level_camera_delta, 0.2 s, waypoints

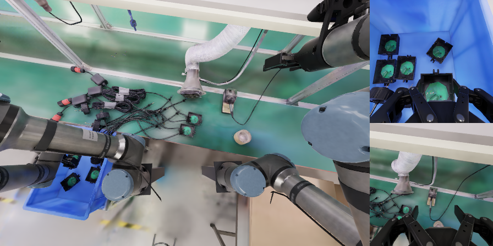R 315 335 306, -1 88 48, 100 0 2, 88. L -699 834 1, -7 93 -37, -98 0 19, 73. Camera 769, 1 95 31, 100 -2 0

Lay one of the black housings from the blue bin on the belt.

L499497501499500500459
